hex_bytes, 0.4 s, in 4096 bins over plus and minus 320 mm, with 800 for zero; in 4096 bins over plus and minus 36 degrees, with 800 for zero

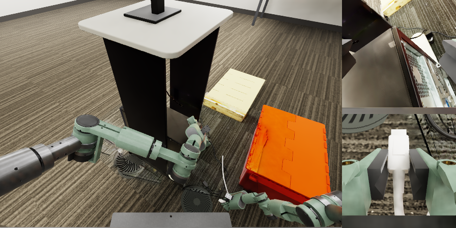R 349 1155 303, -25 95 17, 57 0 82, 19. L 142 628 488, 25 63 73, 52 55 -66, 74. Base. Camera 1226, 0 73 68, 100 0 0

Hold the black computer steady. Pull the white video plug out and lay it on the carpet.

7E27F884F7FF7FA7FCFFF82981B7B97F480480D000800800800
